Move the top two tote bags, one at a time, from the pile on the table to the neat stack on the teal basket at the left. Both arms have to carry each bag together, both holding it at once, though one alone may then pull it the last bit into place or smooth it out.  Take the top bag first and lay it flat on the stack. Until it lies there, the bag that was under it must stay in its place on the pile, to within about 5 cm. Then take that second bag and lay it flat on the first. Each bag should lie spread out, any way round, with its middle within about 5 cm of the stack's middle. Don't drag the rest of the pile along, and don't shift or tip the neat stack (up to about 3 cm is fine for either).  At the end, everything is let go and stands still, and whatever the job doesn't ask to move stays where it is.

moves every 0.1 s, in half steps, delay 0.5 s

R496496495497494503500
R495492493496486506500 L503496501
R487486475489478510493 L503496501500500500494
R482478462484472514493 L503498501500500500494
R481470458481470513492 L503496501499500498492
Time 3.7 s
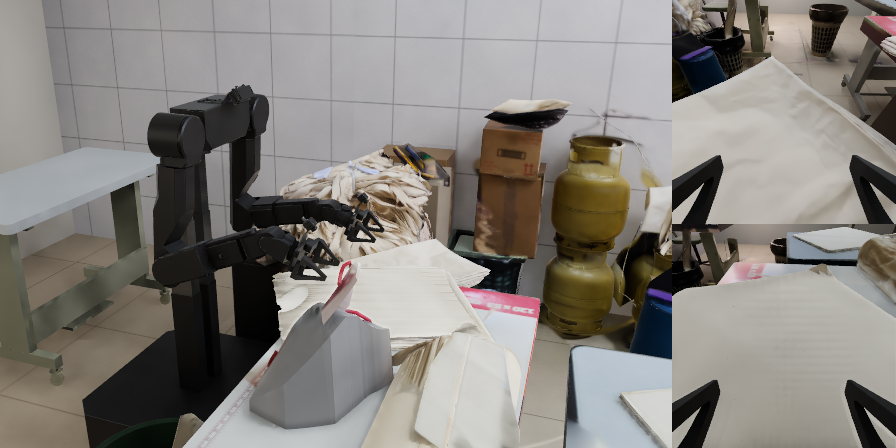C520 R499673634588536470468498405099e384683659 L535689742588538470468498405099e425684791

R483468457482470510500
R483476464483470512493 L502498499500500500494
R483482459482472515495
R485486459484472514492 L500500500500500500493
R484492455484472516495 L500500500500500500495
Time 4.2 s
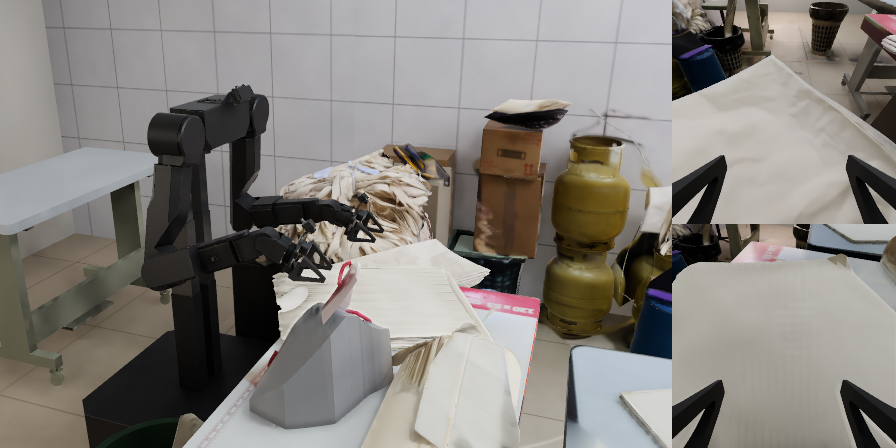C520 R496673631588545483486490401092e381679647 L535690742587538470468498405092e425684791

R482496455485472518493 L500500500500500500493
R484496455485472518500
R485498457485472518493 L500500500500500500493
R483502459485472518495 L500500500500500500495
R482502460487472517492 L500500500500500500493
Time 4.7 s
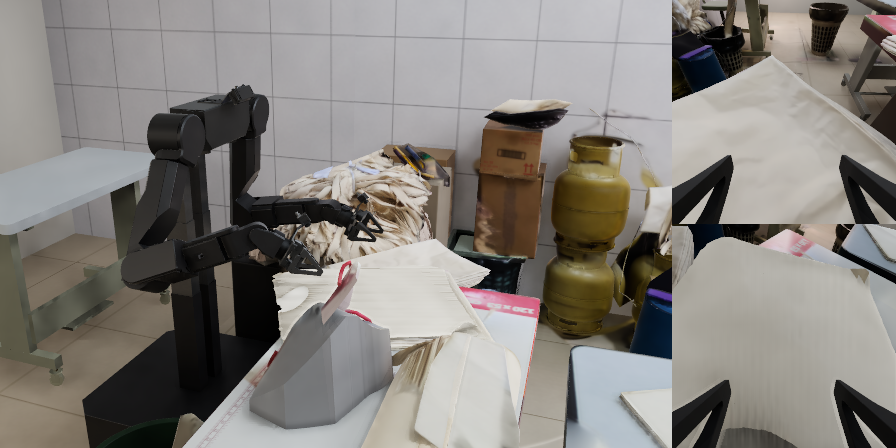C520 R491668625584554502517477404080e376666624 L535690742587538470468498405081e425684791

R482502460487472517495
R483504459488472519493 L500500500500500500493
R483502459488472519500 L500500500500500500495
R483502457487472517494 L500500500500500500494
R483502459489472517500
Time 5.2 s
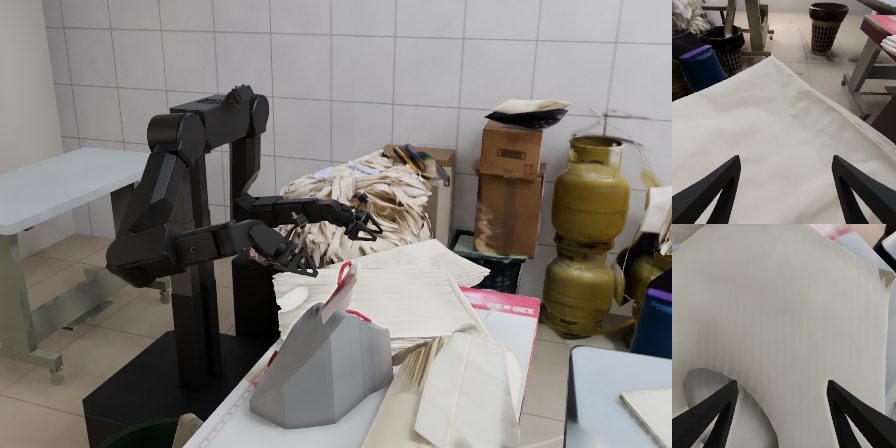C520 R485667616572567515546469416069e376649607 L535690742587538470468498405070e425684791

R483506459489474517494 L500500500500500500495
R483508457487474517500
R482510460488472519494 L500500500500500500494
R483508459489474517500
R487510462489474517495e534462484 L502500489500500500495
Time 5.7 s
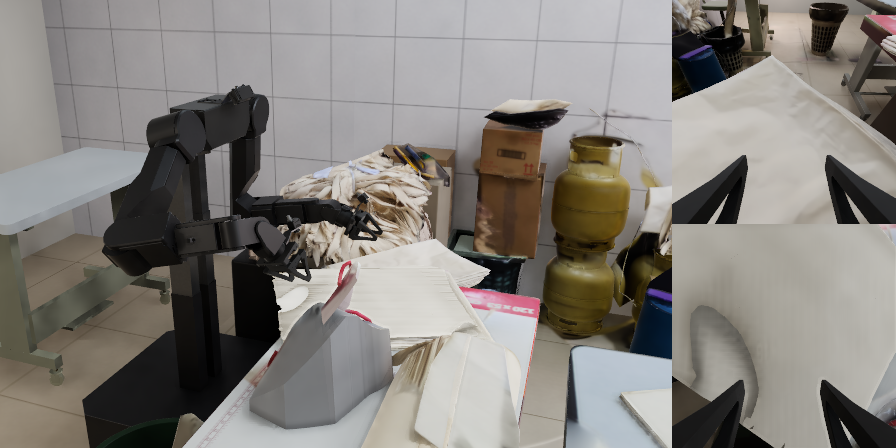C520 R480667609555580524572469437059e380635597 L535690742587538470468498405060e425684791

R487512469491474516500e530426472 L505500477
R480510473490470519495 L505502460500500500495
R469506460483468519500 L507500436
R481508481489466517494 L509500425498502501494
R483514493489466517500 L508502433
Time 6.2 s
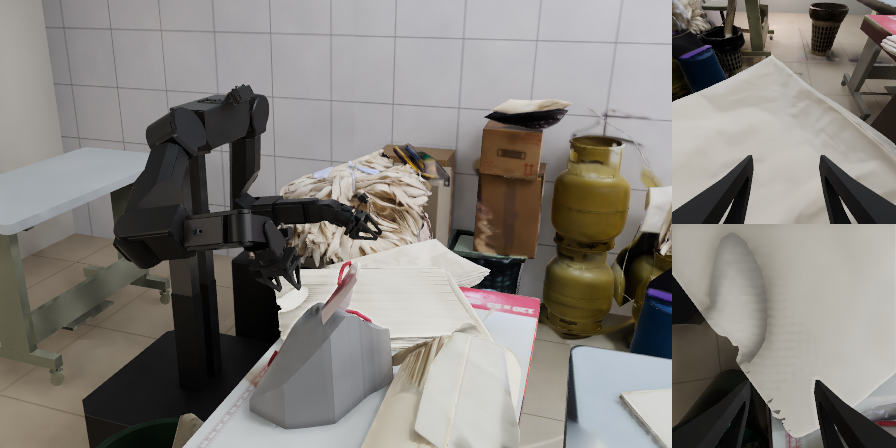C520 R474670599535590524589475463050e388627593 L535690742587538470468498405051e425684790

R482512491492478513500e525442493 L506504456
R481510490494486513500e518452496 L504506463e521500488
R483508483491486512500 L507504466e525500493
R486508484493486509500 L507502459
R488508489496490508500 L508500474
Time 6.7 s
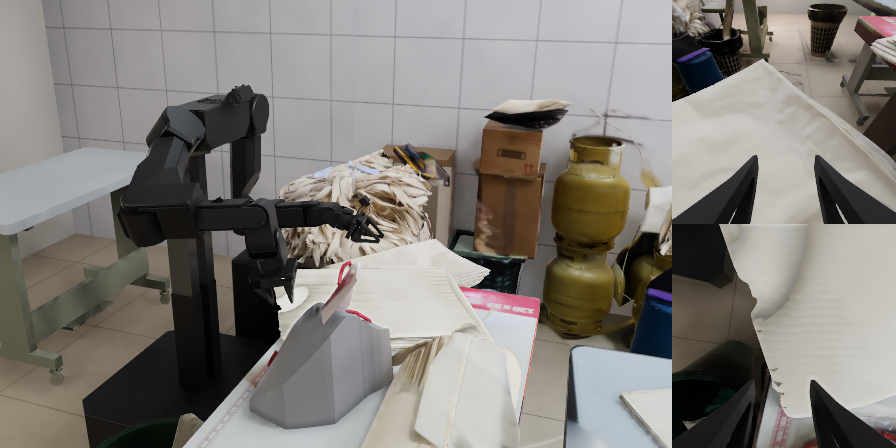C520 R470674591516596521598486490042e396610588 L536689732588538471469499405042e427685784

R490504491498492507500 L506504481
R492502490498492505495 L502502476500500500496
R495502491496492506495 L503500473e520498497
R494504494496494506500 L503498471e524498502
R496504495498494505500 L503498473
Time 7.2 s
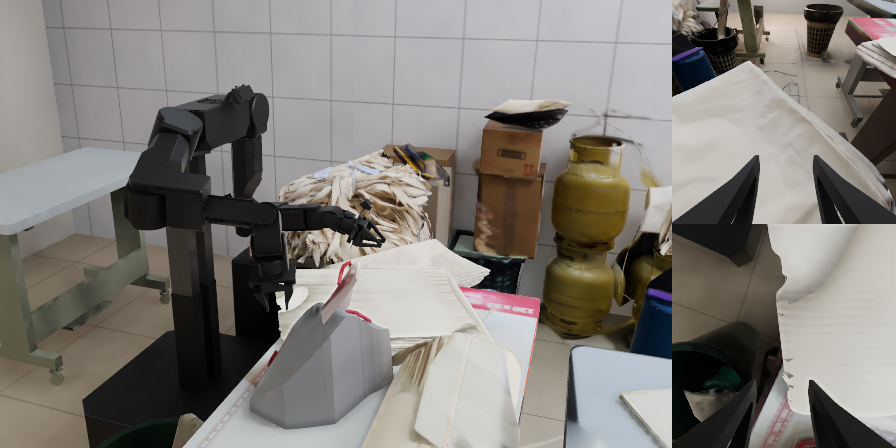C520 R467677588505599516600494505041e401601588 L537689725587538470469498405041e431686780

Re511484500 L507502495
Re509486501 L507504502
R504496499 L508504504
L507502502
L506502504
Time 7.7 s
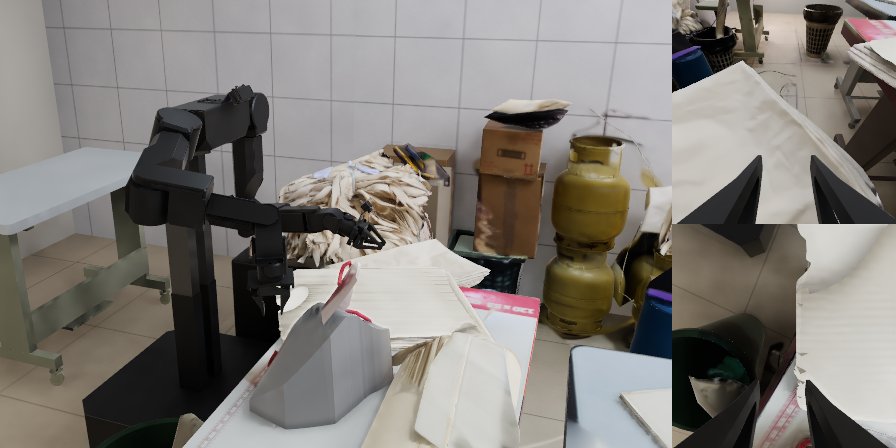C520 R465678585499599513599499512036e402598588 L537689719587538470469496405037e433686778

L506500504
L505500502
hold
hold
hold
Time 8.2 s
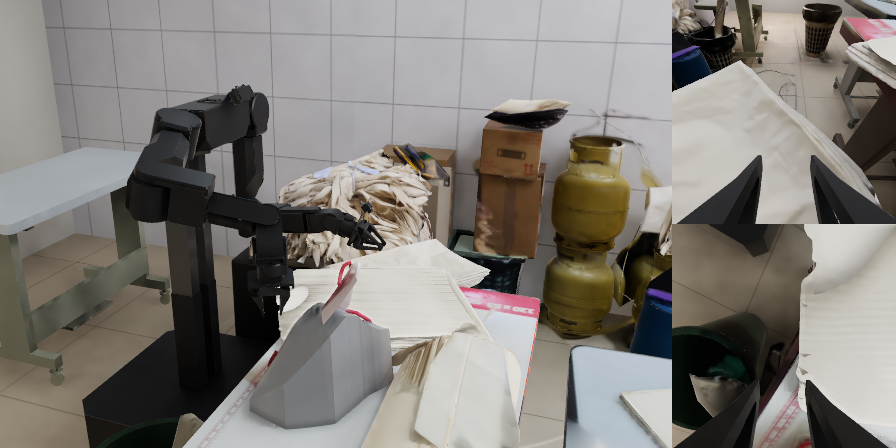C520 R465678585498599513599500514036e403597588 L537690719587538470469497405037e434686778

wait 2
L501498497498500501500e504500501
L507490485492500501500e515498495
L515478465481500500500e531496487
L523466445473498503500e550494478
L527462431470498504500e562490472
L528456418467500508500e573486466
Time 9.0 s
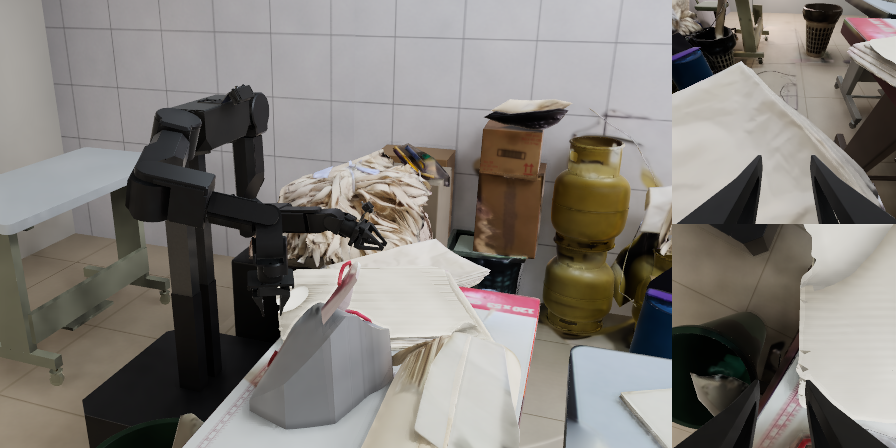C520 R465678585498599513599500513036e403596588 L538690719587538470469497405037e436686778

L526460410466500512500e580480461
L523460403467498516500e588472456
L516466397473500520500e591464453
L509472393478502523500e593458450
L503480399483500525500e590450449
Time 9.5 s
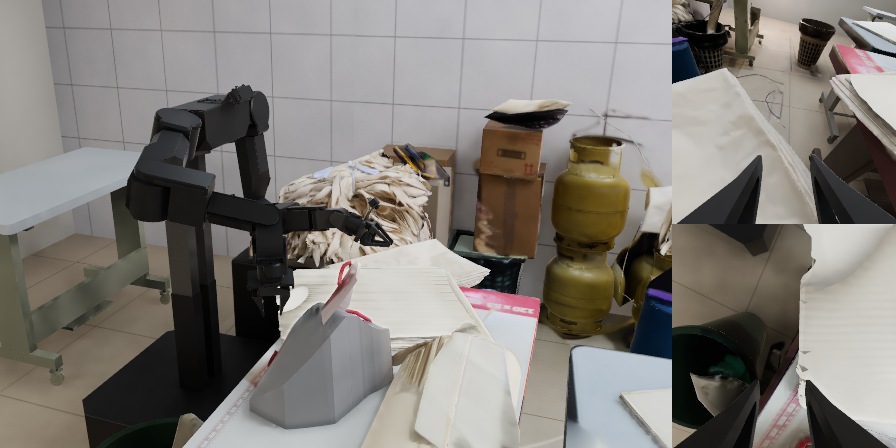C520 R465678585498599513599500513036e403596588 L543683709587535465472476407037e446684775

L494488406490502527500e588444450
L486494414497502529500e584438449
L481496428506500528500e578432449
L477498442513500525500e571430449
L475498454516498522500e562430453
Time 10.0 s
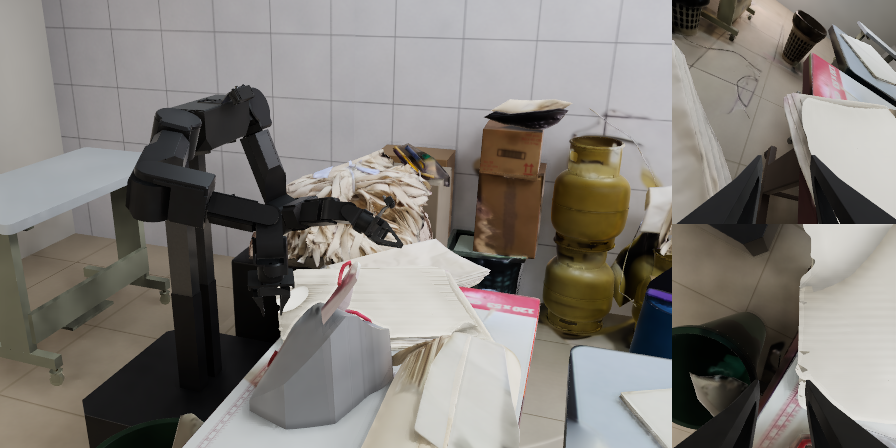C520 R465678585498599513599500513036e404596588 L548677686580543459485448416037e470674765

L475500464518498521500e552432454
L476496475521498516500e542438457
L477496483520498514500e533444463
L478496486517500511500e525454470
L481494488512500509500e517466475
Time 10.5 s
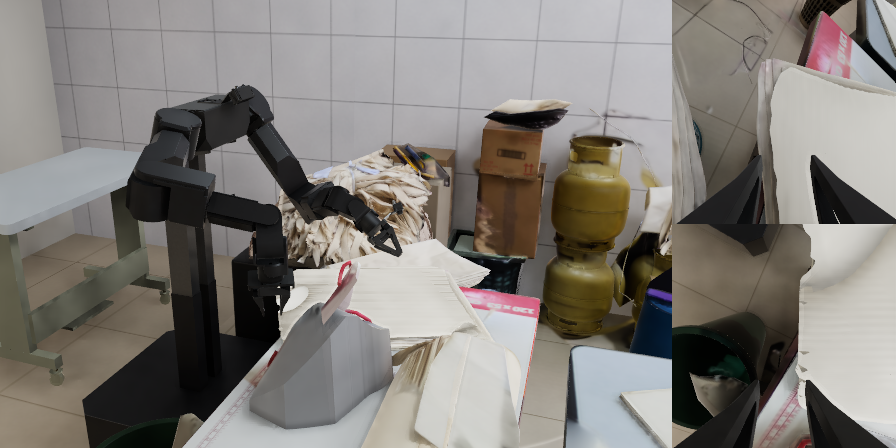C520 R465678585498599513599500513036e404596588 L546678674569563464501450413037e489660756

L485494486506502504500e508480480
L484496480e499492485
L483498481
L485498482
L484498480
